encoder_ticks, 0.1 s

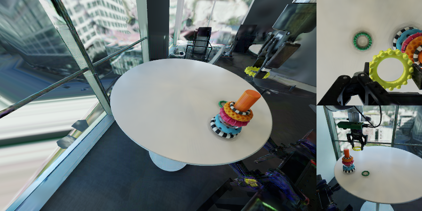R joints 7 -12 -6 -138 1 126 -32, 461 19 216, -1 3 -100, -55 83 3, 66. Camera 346 470 378, 60 -34 -72, -48 -88 1
2133,1914,1982,474,2062,3487,1689,66

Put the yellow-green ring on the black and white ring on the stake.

2165,1838,2045,434,2053,3452,1805,26
